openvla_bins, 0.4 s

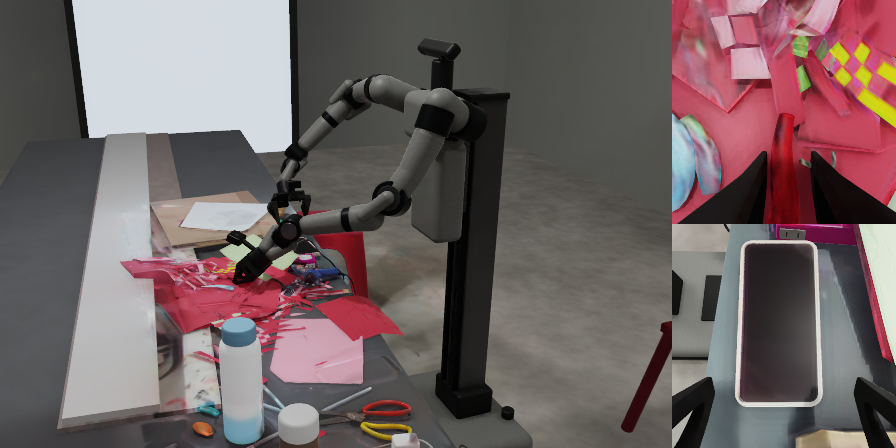R -140 -10 2242, 21 93 -31, -94 10 -33, 89. L -276 156 1969, -65 59 49, 35 -33 87, 28. Camera 841, 0 -94 -34

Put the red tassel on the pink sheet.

128 121 126 128 128 128 254 128 129 128 128 128 128 78
